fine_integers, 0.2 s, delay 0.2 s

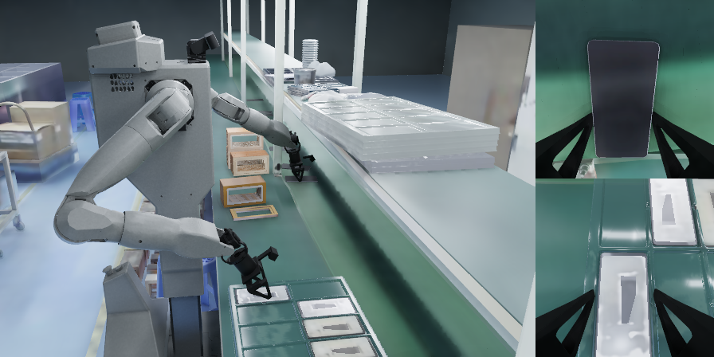R 276 -391 31, 57 -1 -82, 0 -100 1, 89. L 615 672 13, 21 -4 -98, -12 -99 1, 85. Camera 89 -1682 882, 14 93 -34, 99 -15 0
27643,-39146,3060,29880,-22,9404,8942,61481,67194,1342,30953,-1768,3287,8472

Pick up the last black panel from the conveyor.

27600,-39201,3745,29883,-27,9405,8998,60383,63385,4288,30510,-1467,3359,7782
